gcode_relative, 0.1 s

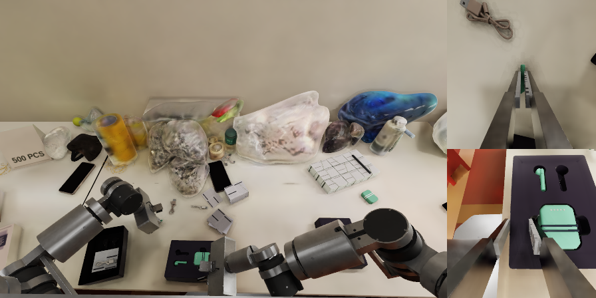R 247 86 52, 0 62 -79, 100 -2 -1, 24. L 434 275 29, 10 -18 -98, -87 -49 0, 5. Base. Camera 81 -3 829, 68 2 -74, 1 -100 -2

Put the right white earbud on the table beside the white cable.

T1 G91 G1 X0.0 Y0.0 Z0.0 A0.0 B0.0 C0.0 S0.0
T2 G91 G1 X-0.7 Y0.1 Z-4.1 A0.0 B0.1 C0.1 S3.6
